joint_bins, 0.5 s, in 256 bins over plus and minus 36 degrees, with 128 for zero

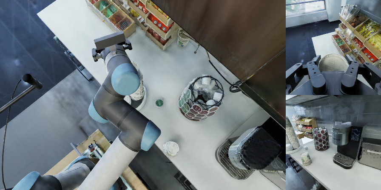R joints -171 -100 81 -104 -45 -46, 417 381 522, 27 76 -60, 94 -34 -2, 60. Camera 245 -17 1240, 18 22 -96, 75 -66 -1

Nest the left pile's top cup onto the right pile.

114 135 110 178 142 72 181
